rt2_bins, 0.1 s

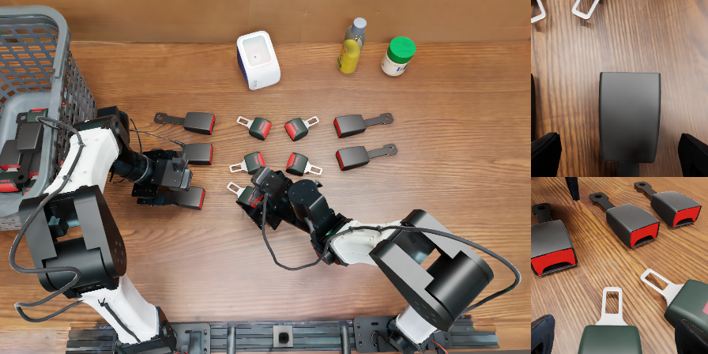R 310 57 64, 54 72 -44, 80 -59 2, 72. L 325 225 67, -6 -51 -86, -98 19 -5, 72. Camera 35 46 888, 35 -3 -94, -4 -100 1

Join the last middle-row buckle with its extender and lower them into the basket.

0 128 128 128 128 128 128 66 127 127 127 127 129 127 66
